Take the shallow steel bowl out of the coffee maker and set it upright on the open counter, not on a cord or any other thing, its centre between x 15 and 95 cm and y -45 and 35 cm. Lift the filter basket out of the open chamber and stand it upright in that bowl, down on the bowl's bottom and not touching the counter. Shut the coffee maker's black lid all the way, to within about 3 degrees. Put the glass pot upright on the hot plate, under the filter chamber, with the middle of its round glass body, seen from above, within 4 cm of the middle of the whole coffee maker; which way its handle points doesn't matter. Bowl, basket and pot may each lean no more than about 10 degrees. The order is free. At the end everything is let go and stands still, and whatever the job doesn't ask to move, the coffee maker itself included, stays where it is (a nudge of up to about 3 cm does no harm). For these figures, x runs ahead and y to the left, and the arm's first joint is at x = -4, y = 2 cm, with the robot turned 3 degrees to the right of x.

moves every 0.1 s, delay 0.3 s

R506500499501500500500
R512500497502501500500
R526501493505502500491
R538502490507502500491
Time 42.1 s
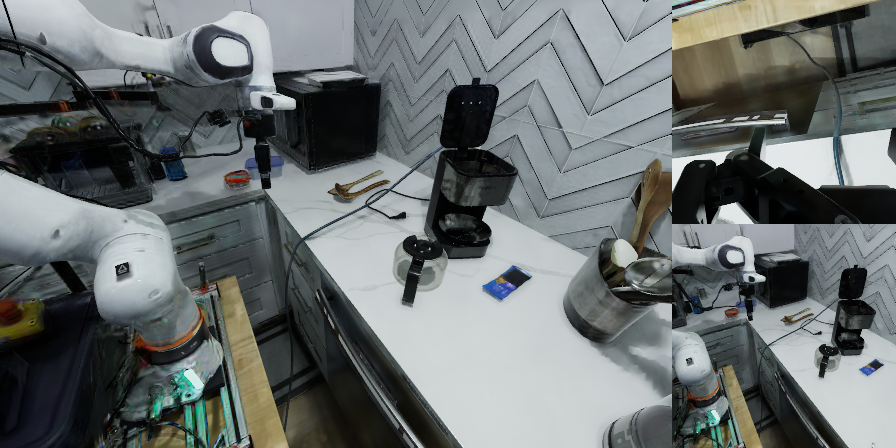C535 R453580408499597477474522594088e374507334

R538502489507502500493
R542502487507501500490
R544502487508501499490
R548502487508501499493
R538502489506501499500
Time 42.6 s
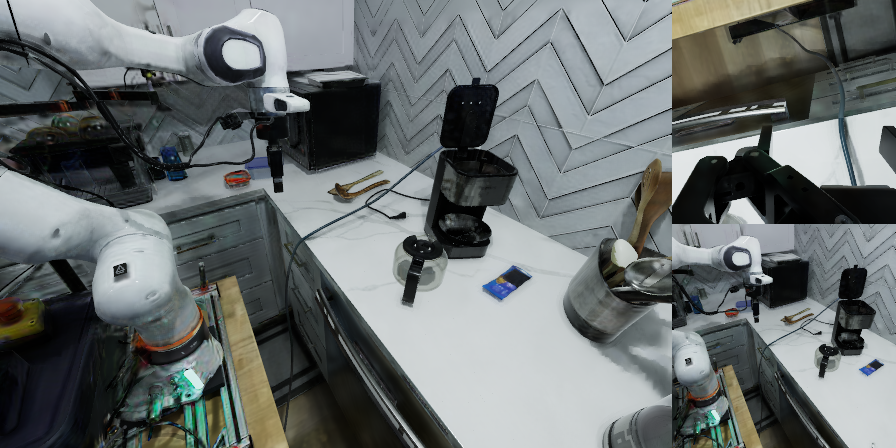C535 R463580406497599485478514596077e376506335

R539502489506501500491
R541502489507501499491
R547501488508501499493
R538499490507501499500
R539499490507501500490
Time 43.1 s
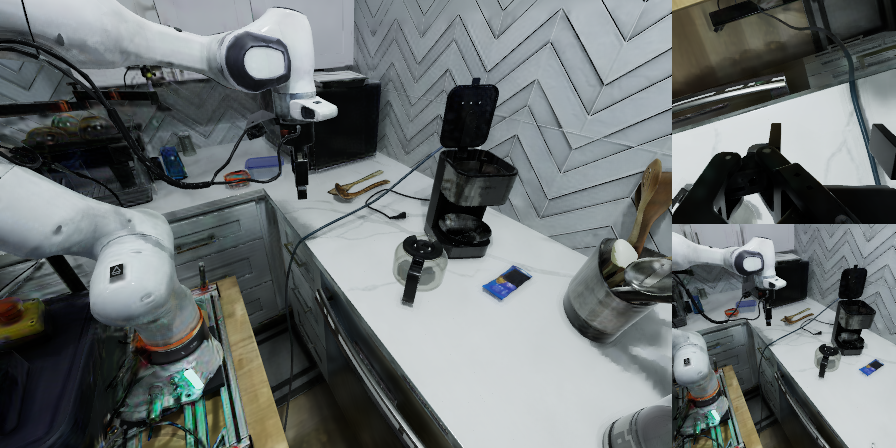C535 R476581402497600494481505598063e380505337

R542497492508501500490
R548497492509501500493
R540496495508501501500
R541497495508501501491
R544497496509502501491
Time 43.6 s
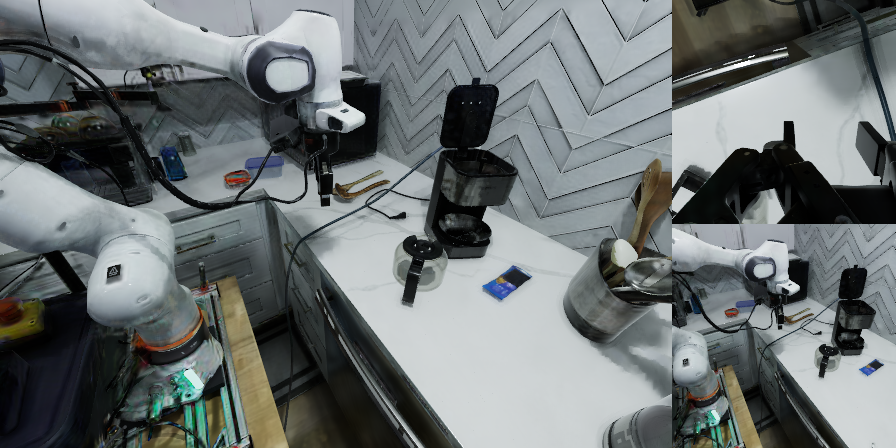C535 R490582397499600503484497599050e386503338

R548497495510502500494
R540497496509501501500
R542499496509501501493
R545499496510502500493
R550500495512502500494
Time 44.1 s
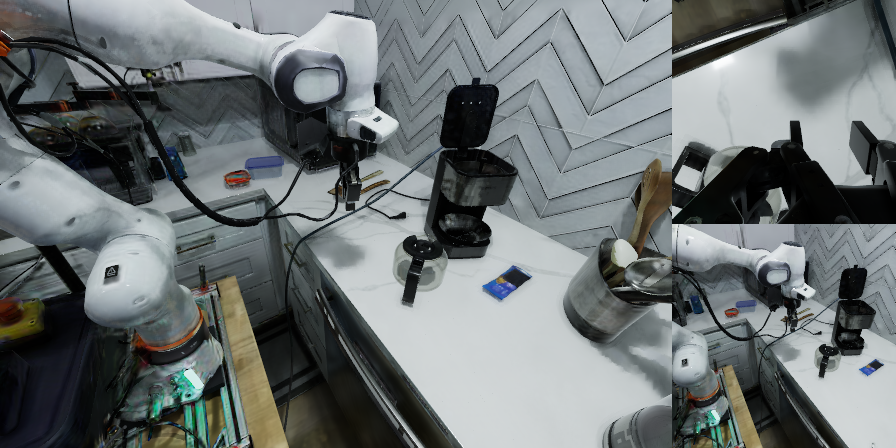C535 R505583393499599513487487598041e395500340

R542499496510502500500
R544500495510502500495
R546501496511502500495
R551502495512502500500
R543501495510502500500
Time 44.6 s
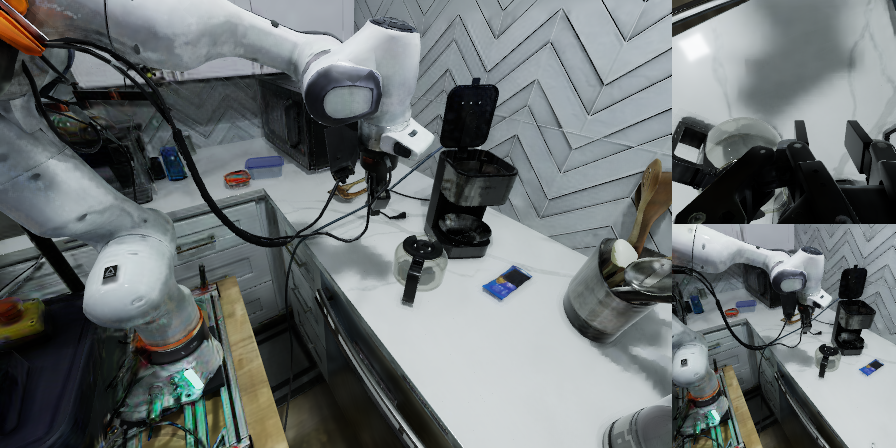C535 R519584390499597524491476597034e405499342

R545503495510502499500
R548503496511503499500
R552504495513503499500
R544503495510502499500
R546505494511502499495
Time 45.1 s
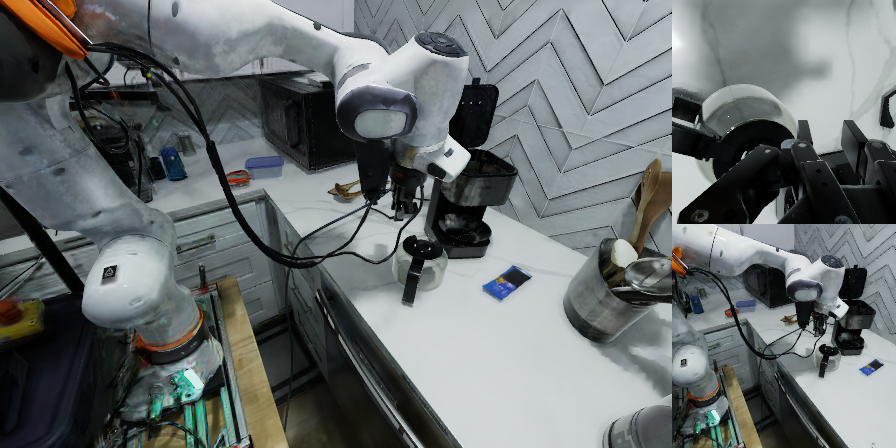C535 R532587388500593536495464593029e416499345

R548505495512503499495
R552506494514503499500
R543505494511502499500
R544506494512502499500
R545506496513502500500
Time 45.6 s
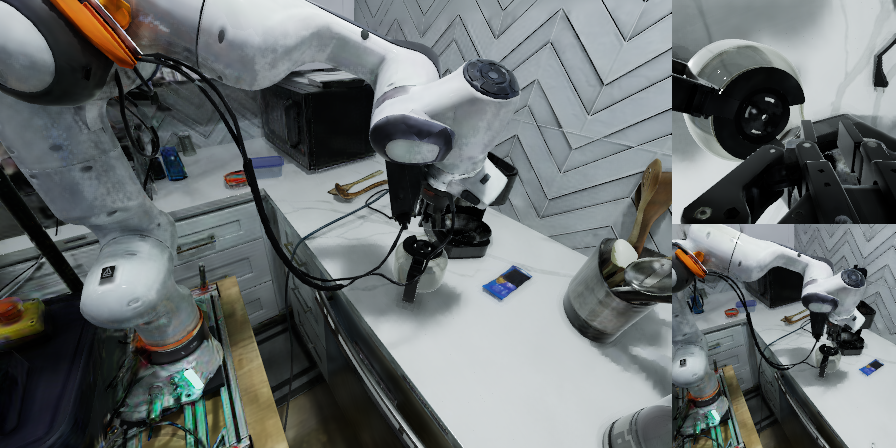C535 R547590385503587549500451587024e429501347

R549506495515503500500
R542505495512502500500
R541506495511501499500
R538504497511501499500
R536502498511501499500
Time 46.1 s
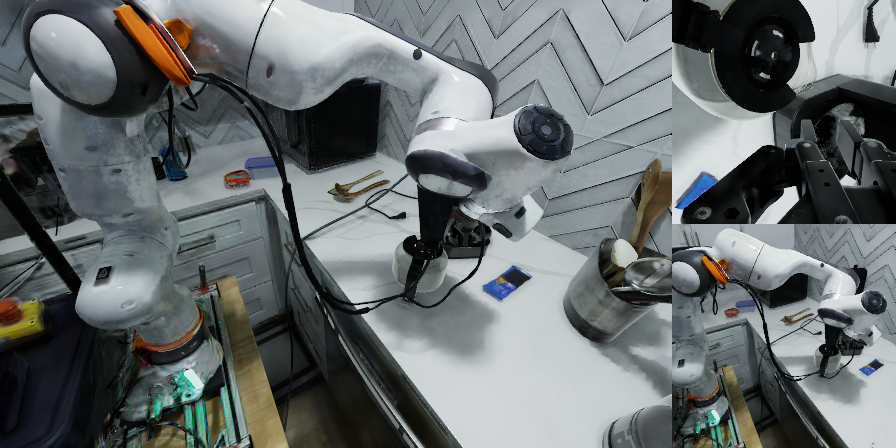C535 R561594383506579561505438579024e442506349

R533501497510501499500
R529500497508500499500
R524499498507500499500
R520497500506499499500
R518496501506499499500
